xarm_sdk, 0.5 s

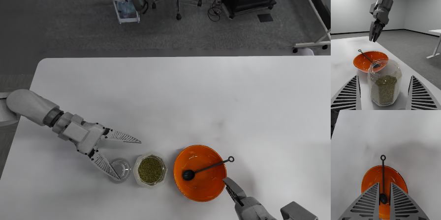R 517 -185 159, 22 40 -89, -19 -88 -44, 23. L 317 80 157, 36 -85 -39, -92 -39 1, 118. Camera 396 -17 705, 21 27 -94, 78 -63 0
right.set_servo_cartesian([516.5, -184.6, 159.4, -153.9, -6.7, -15.5])
right.set_gripper_position(166)
left.set_servo_cartesian([316.5, 79.6, 156.8, 178.4, -66.9, -65.4])
left.set_gripper_position(838)

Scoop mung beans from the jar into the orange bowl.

right.set_servo_cartesian([521.1, -181.1, 164.2, -153.9, -6.7, -14.2])
right.set_gripper_position(164)
left.set_servo_cartesian([320.6, 78.1, 160.5, 179.0, -67.7, -67.9])
left.set_gripper_position(850)
